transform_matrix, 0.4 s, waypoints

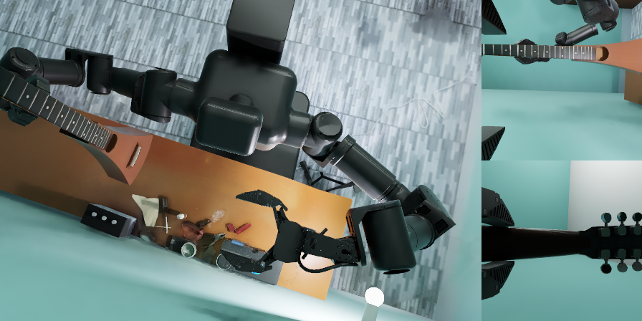R 161 -378 838, 12 77 62, 99 -14 -1, 47. L 294 37 759, -3 -99 -13, 100 -3 -3, 108. Camera 283 76 1494, -17 -4 -99, -25 97 0
right matrix: -0.078 0.990 0.119 0.161 -0.618 -0.142 0.773 -0.378 0.782 -0.013 0.623 0.838; gripper: 0.047
left matrix: -0.021 0.999 -0.030 0.294 0.131 -0.027 -0.991 0.037 -0.991 -0.025 -0.131 0.759; gripper: 0.108

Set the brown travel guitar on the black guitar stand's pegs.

right matrix: -0.003 0.997 0.075 0.196 -0.530 -0.065 0.845 -0.258 0.848 -0.037 0.529 0.837; gripper: 0.032
left matrix: -0.052 0.996 -0.072 0.241 0.344 -0.050 -0.938 -0.066 -0.938 -0.073 -0.340 0.803
